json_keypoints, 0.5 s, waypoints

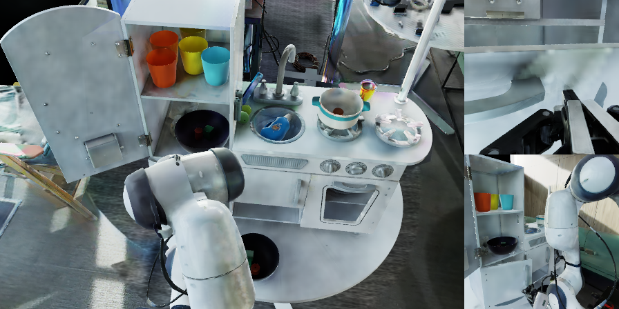R 488 199 174, 96 7 -27, -27 -2 -96, 0. Camera -204 -18 1320, 65 12 -75, 19 -98 1
{"arm": {"points": [372.6, 190.7, 206.5, 490.6, 198.8, 184.0, 485.2, 198.4, 164.7]}}

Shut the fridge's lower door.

{"arm": {"points": [425.2, 174.5, 209.6, 542.2, 178.9, 181.4, 535.9, 178.7, 162.3]}}
